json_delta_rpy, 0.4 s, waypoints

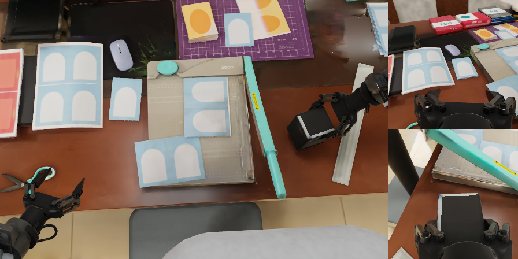R 421 -343 124, -15 55 -82, 96 27 0, 82. L 293 314 213, 77 -26 -58, -31 -95 0, 89. Camera 111 10 1088, 31 -2 -95, -5 -100 0

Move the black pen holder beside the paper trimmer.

{"right": {"position": {"x": 9.1, "y": 12.3, "z": 41.3}, "rotation": {"roll": 0.6, "pitch": -5.7, "yaw": 3.2}, "grip": 0.45}, "left": {"position": {"x": 5.0, "y": 8.0, "z": -11.0}, "rotation": {"roll": 0.9, "pitch": 0.9, "yaw": -7.1}, "grip": 0.48}}
